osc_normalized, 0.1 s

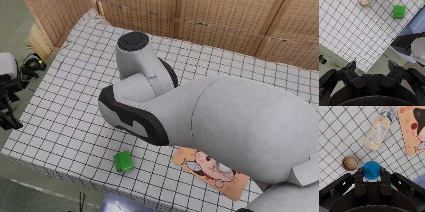R 432 187 138, -2 2 -100, -60 -80 -1, 39. L 267 482 260, -1 -3 -100, -76 -64 3, 85. Camera 111 17 860, 44 14 -89, 30 -95 0

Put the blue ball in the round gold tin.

[0.027, 0.094, -0.044, -0.002, -0.003, 0.000, 1.00, 0.000, 0.000, 0.000, 0.000, 0.000, 0.000, -1.00]
